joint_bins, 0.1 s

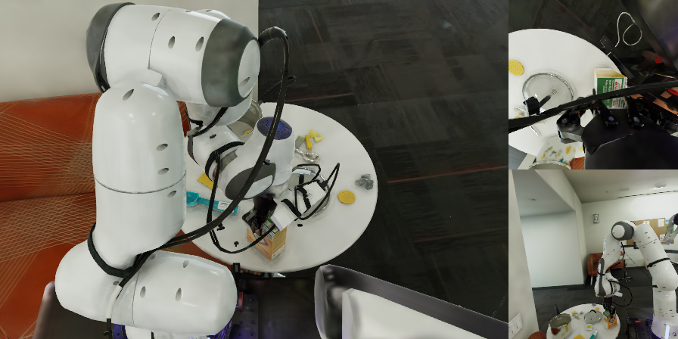R joints -11 23 -12 -152 34 171 -98, 338 -187 96, -2 2 -100, -67 74 3, 50. Camera -302 -147 1125, 62 -1 -78, -2 -100 0

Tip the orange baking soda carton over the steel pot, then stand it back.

125 129 131 129 129 129 126 29
